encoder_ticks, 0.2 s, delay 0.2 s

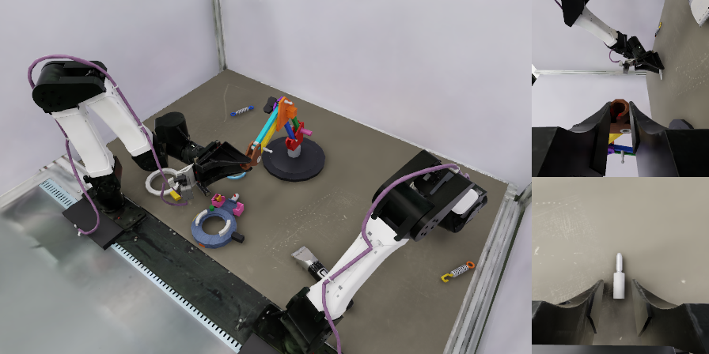R joints -19 131 88 -40 -62 -83, 450 -315 19, 33 82 -46, 93 -37 0, 38. L joints -40 86 15 73 46 88, 211 1 184, 7 -100 3, -3 -3 -100, 23. Camera -230 -399 776, 54 42 -73, 60 -80 -1
1836,3533,3046,1598,1341,1108,38,1593,3028,2217,2877,2570,3048,23

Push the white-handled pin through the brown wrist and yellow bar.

1840,3502,3049,1566,1339,1104,0,1593,3028,2217,2877,2570,3048,0
